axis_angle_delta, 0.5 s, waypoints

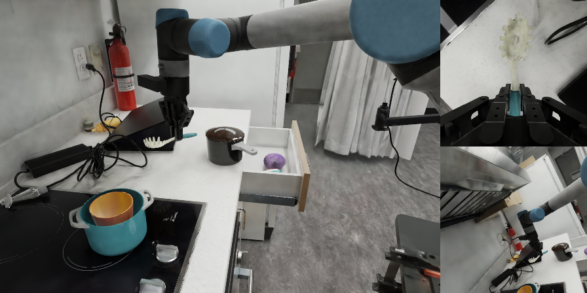R 782 -131 305, 0 6 -100, 93 -37 -2, 12. Camera 375 444 614, 39 -81 -45, -90 -43 0

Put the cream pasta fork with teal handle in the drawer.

position: -3.3 -19.9 0.9; rotation: -0.12 -0.16 0.98 4.8; gripper: 0.0
